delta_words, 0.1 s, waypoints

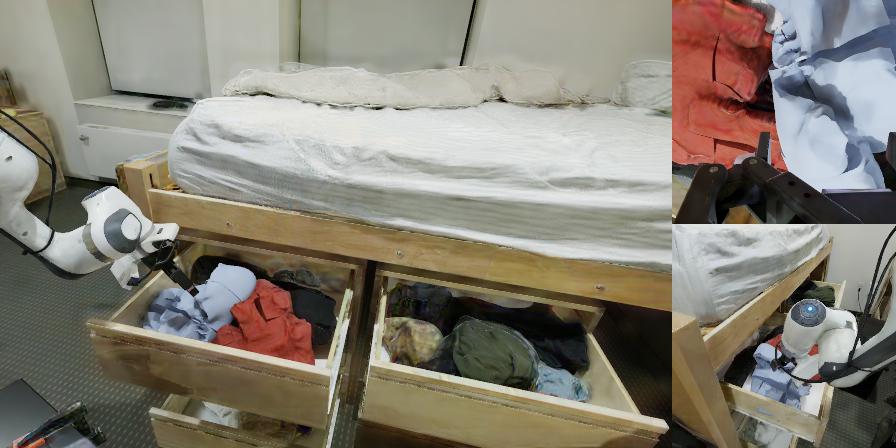R -368 646 776, 43 89 16, -65 18 74, 85. Camera 199, 3 47 88, 100 -7 0

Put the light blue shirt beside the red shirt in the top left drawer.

R left 20 up 73 near 18 tipaway 0 open 3
